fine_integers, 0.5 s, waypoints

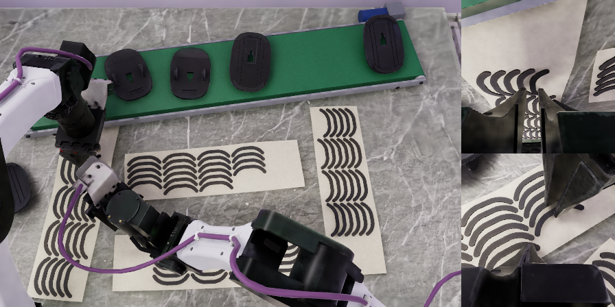R 269 235 20, 55 76 -34, 82 -57 5, 0. L 331 262 28, -3 -2 -100, -8 -100 2, 14. Camera 2 -5 863, 39 -1 -92, 3 -100 2
26859,23538,2007,-19586,-10705,-14080,0,33055,26181,2849,31158,-1238,-488,1392

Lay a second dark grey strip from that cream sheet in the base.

26755,23234,1337,-19879,-10839,-13910,0,33550,26170,2492,31424,-1069,62,1384
